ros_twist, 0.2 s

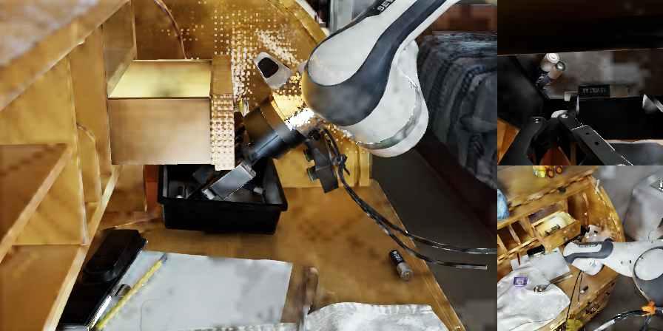R 729 -200 48, 74 15 -65, -26 96 -8, 61. Camera 440 544 396, 26 -89 -37, -96 -28 0

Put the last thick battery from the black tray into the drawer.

twist: {linear: {x: 0.013, y: 0.002, z: -0.021}, angular: {x: 0.00, y: 0.00, z: 0.00}}
gripper: {position: 0.061}
